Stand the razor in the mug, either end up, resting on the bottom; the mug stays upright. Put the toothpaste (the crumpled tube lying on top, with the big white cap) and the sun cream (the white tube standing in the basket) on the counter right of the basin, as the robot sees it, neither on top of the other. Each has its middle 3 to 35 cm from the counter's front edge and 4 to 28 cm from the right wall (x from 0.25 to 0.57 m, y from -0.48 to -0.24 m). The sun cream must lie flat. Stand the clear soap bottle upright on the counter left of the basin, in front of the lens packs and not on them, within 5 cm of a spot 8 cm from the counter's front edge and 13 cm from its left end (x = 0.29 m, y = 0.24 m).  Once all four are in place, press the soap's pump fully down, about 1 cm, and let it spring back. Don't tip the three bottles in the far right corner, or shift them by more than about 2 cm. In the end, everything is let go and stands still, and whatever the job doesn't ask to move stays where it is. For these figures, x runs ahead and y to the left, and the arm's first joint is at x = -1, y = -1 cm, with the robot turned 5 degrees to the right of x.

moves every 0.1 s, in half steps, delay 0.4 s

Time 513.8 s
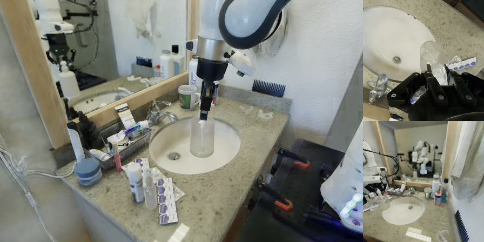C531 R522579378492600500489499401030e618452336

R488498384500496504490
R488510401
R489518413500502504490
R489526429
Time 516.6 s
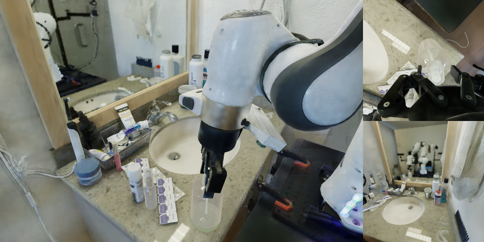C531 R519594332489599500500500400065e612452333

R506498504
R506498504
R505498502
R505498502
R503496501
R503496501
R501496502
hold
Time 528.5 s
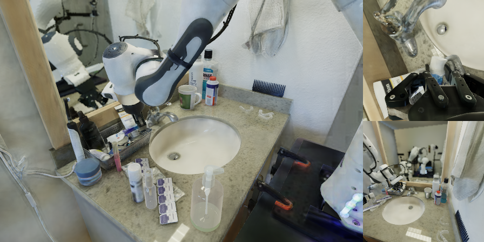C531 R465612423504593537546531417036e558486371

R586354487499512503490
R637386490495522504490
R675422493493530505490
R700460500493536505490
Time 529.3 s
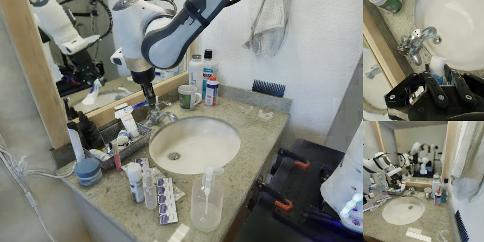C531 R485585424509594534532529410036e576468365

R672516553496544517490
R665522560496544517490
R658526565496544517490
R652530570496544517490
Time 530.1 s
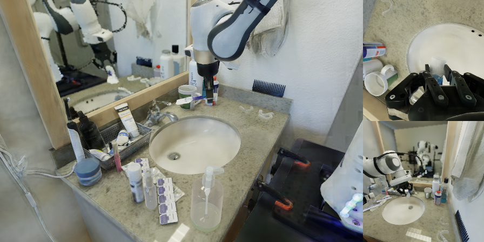C531 R540590440515597521487523403036e599457361

R621542581498532512490
R604554575499526509490
R590566573499522509490
R566576570501514506490
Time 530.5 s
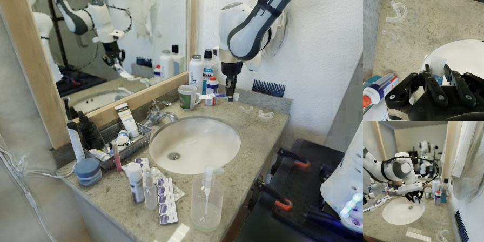C531 R566594453514598514462518409036e603457366

R550584568502510504490
R532586560
R522586556
R514578548505498502490
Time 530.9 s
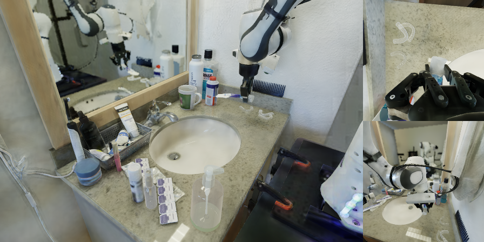C531 R580601459512599510451514414036e604459372

R512570545507496501490
R511560541507496501490
R509552537506498499490
R508544534
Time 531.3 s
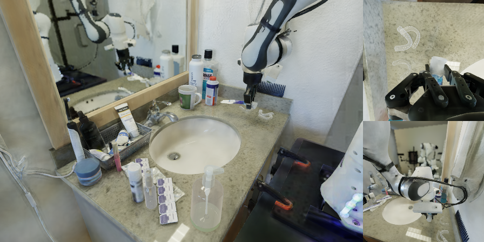C531 R585613464511599509448513415036e601465381

R505536533504498500490
R504530531505498502490
R505526528507498501490
R505520526507498501490
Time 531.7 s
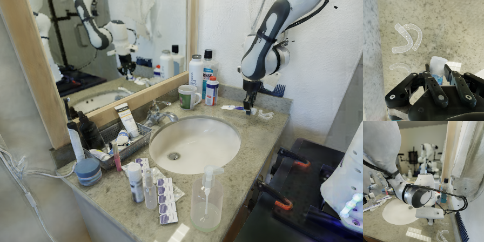C531 R586619465512599509449513415036e599469386

R503518523507496501490
R503512523505498502490
R503510523504498500490
R503508523504498500520
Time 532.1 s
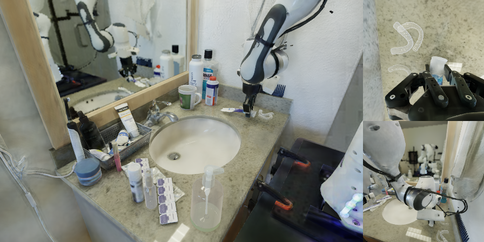C531 R586622466512599509448513415036e598471389

R501508523504496500520
R502508521504496500520
R504508514504498500513
R505506507
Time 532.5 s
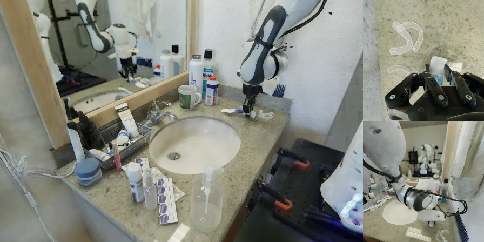C531 R586623467511599509448514415036e598471390

R503504501
hold
R497496499
R497496499
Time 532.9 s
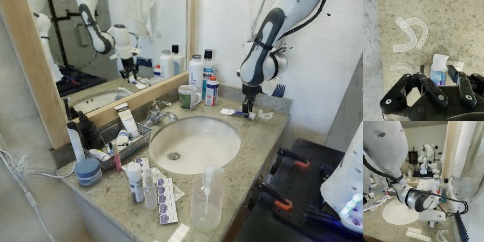C531 R587624469511599511449515415056e598473391

R497496499
R498496496
R499498498
R501498497
R501498497
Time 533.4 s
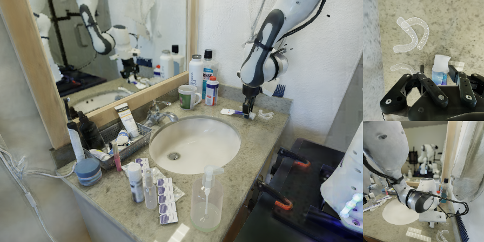C531 R586624470511599512450515415056e597473391

R501498497
hold
hold
hold
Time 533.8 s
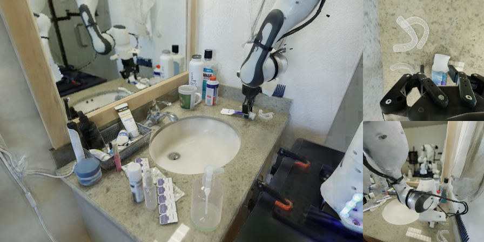C531 R586624469511599512450516415056e597472390

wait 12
R499484498502500499500
R498472496503500497500
R492436491510500493500
R484404483516500491500
R443394457515502500516
R406394433511504511516
R381410414506504519513
R371422407504502524500
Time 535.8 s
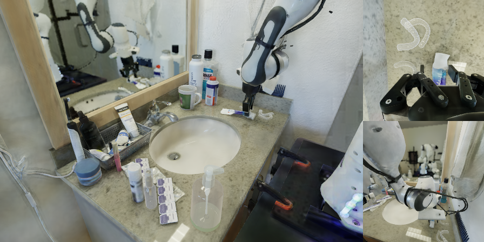C531 R585616470514597518451523416058e597468384

R369432406503502527500
R365438407503504527500
R361440413504504529500
R357440415504504531500
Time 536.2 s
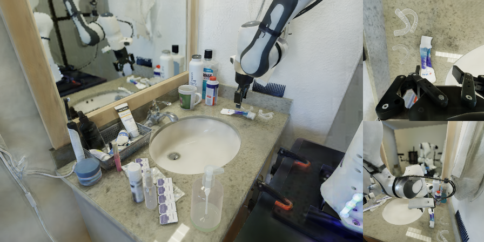C531 R566602459505597523449522417072e599460371

R355444420505504533500
R352446424505504533500
R348452430504504531500
R346458433504504531500
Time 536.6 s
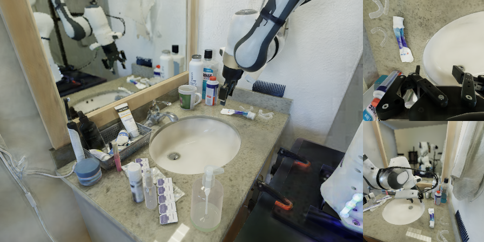C531 R544593445492596525446517418072e602456362

R339468442504504531500
R334474451504504531500
R325486466504504531500
R316502476504504531500
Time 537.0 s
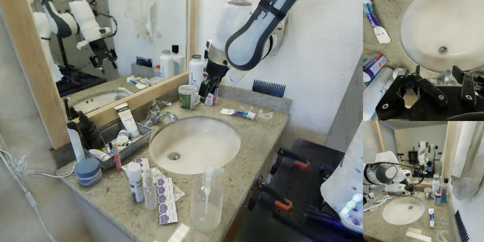C531 R524586434479594528443511418072e602455357

R313518488504502529500
R310530498505502526500
R324538510506502524500
R334542514507502521500
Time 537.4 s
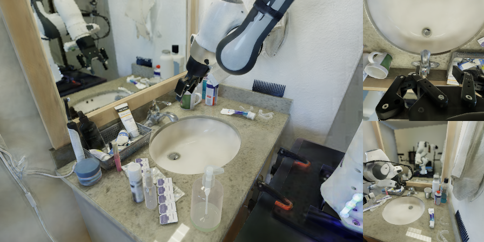C531 R498580423462587530441502419072e594457356

R360552524507502517500
R381556531505502513500
R407558537506502508500
R424556541504502505500
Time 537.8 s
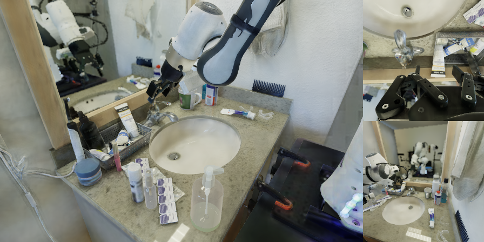C531 R477582420453582531440496420072e582462358

R440548538
R451542532
R459532526
R466528523
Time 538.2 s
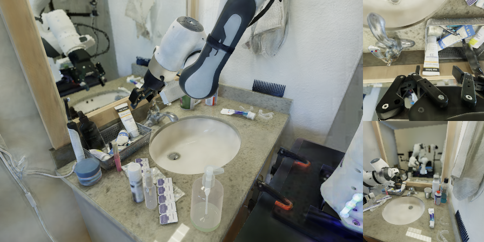C531 R465588422450580533440496420072e570470359

R474522520
R477518516
R478516516
R480516515
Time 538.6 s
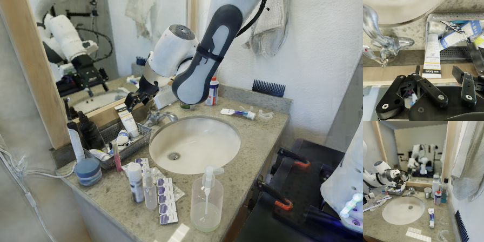C531 R462591423450580534440496420072e566473360

R479516513
R482516510
R485514506
R491508504
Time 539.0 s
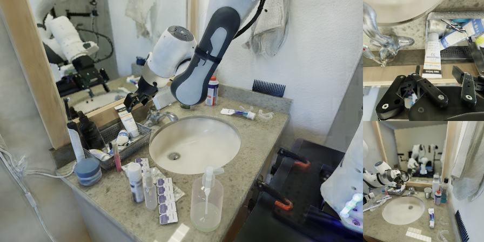C531 R461592425450580534440496420072e565474361

R496500502
R500496500
R504494498
R506494498
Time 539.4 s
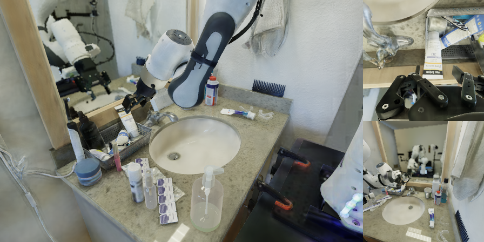C531 R459594426449579534439495421072e563476362

R506496498
R506496498
R506496498
R506496498
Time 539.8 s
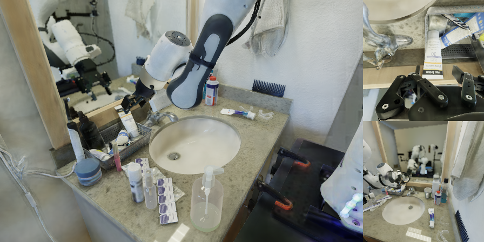C531 R458594426449579534440495421072e563477362

R506496498
R506496498
R506496498
R506498498
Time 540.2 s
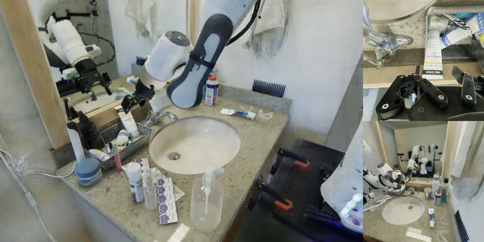C531 R458594426449579534440495420072e563477362

R507500497
R506502498
R506502498
hold
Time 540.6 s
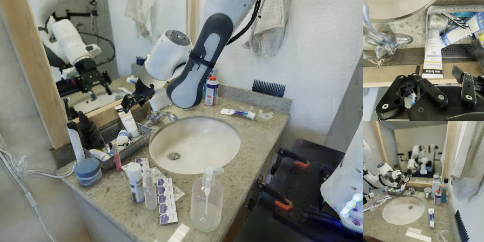C531 R458593426448579534440495420072e563476362

hold
hold
hold
hold
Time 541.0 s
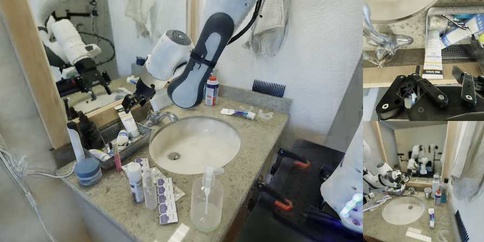C531 R459594426449579534440495420072e563476362

R491510504
R482522510
R468538518
R455556528
R447564533
R441568536
R443562535
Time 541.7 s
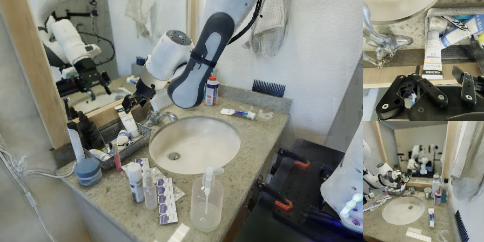C531 R459594425449579533440495420072e562477362

R446554532
R453546527
R458540524
R465534519
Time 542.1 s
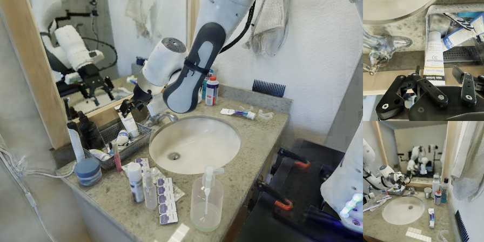C531 R454601428449579533440495420072e559482365

R468530518
R474526515
R476524515
R479520511
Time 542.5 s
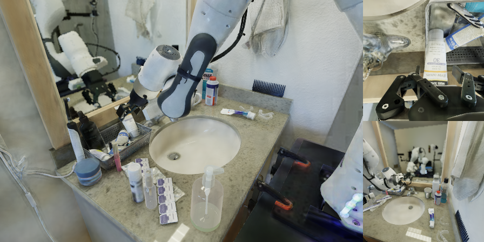C531 R450605431449579533440495420072e556488367

R481518510
R482518510
R484518509
R486516508
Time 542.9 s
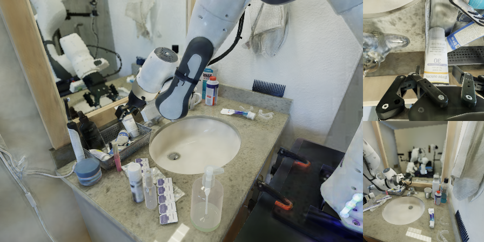C531 R449606431449579533440495420072e555489368

R489512505
R493506503501500502460
R496500502501500502460
R500496500501500502460
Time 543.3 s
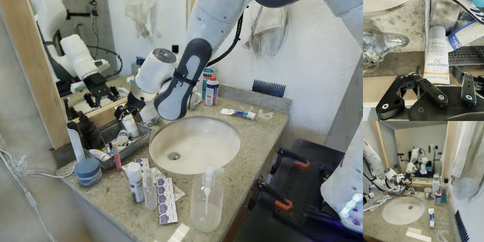C531 R448608432449579534440495420072e554491368

R502494499500500500460
R502496499500500500460
R502496499500500500460
R502496499500500500460
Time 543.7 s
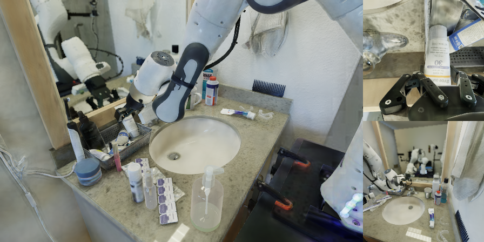C531 R447609433449579534440495420054e553493369

R502496499
R502496499
R502496499
R502496499
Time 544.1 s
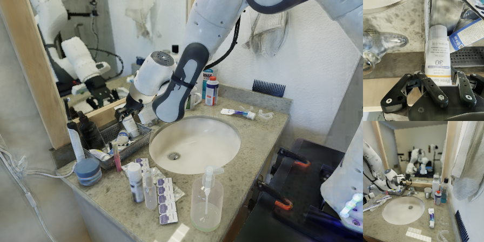C531 R447609433449579534440495420053e553492369

R502496499
R502496499
R502496499
R502496499
R502496499
R502496499
R504496498
R504498498
R504498498
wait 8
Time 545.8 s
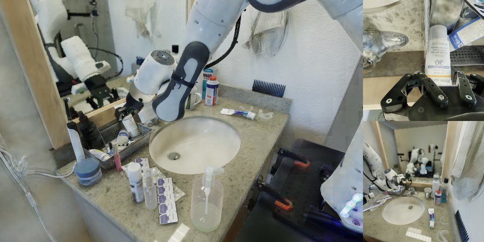C531 R447609432449579534440495420053e553491369

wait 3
R501486497
R503470497
R509442492
R517420489
R532398478
R545384468
R585384455494500492490
R620390445489500485490
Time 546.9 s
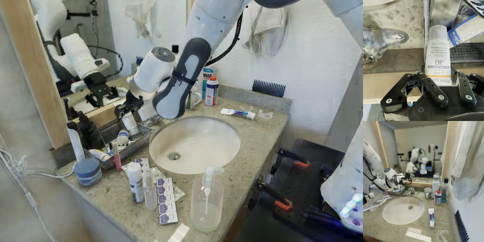C531 R447601432448578534440495420053e557486367

R659426445483500475490
R688456451478500468490
R701482462474500465490
R704498470472500464490
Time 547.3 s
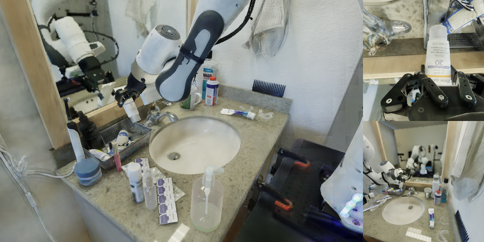C531 R457585428451580533439495421053e569473364

R698508481472500464490
R691512489473500466490
R684516503473500466490
R679520511473500468490
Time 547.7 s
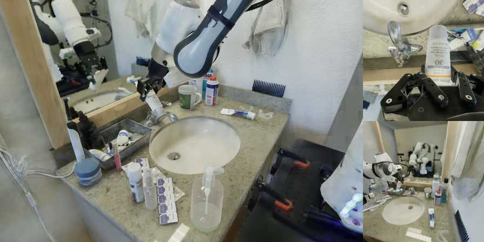C531 R482582424464590524438496422053e585462362

R671522523471502469490
R667526531471502469490
R663528542471502469490
R660532549471502469490
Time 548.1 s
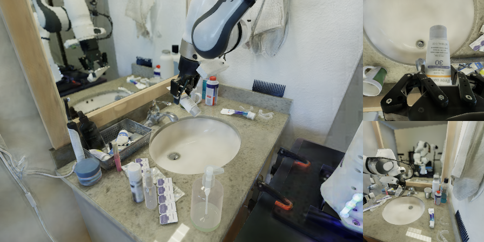C531 R512585424484598510437498422053e597456358

R656534555473502468490
R653536563473502468490
R640540569475502467490
R632544570476502469490
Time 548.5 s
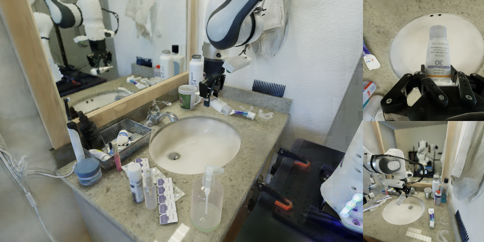C531 R540590428502600495436498423053e602455359

R611558568478502473490
R596568563481502476490
R574580558485502480490
R557588552487500486490
